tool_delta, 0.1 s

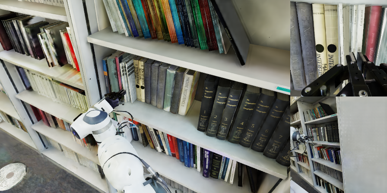R -116 616 835, 53 -1 85, -85 7 53, 10. Camera 1145, 0 61 79, 100 -1 0

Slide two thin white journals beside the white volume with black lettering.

R501503511499501500499
